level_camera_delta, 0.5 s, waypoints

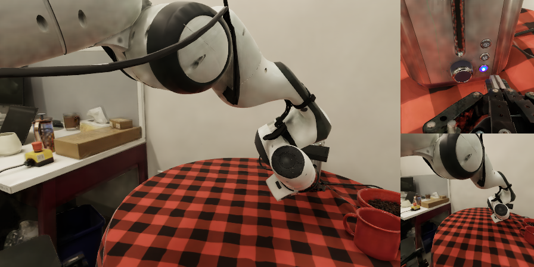R 363 349 686, 51 51 69, 81 -1 -59, 1. Camera 384, 0 24 97, 100 -1 0

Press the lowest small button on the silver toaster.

R485484486502498501499
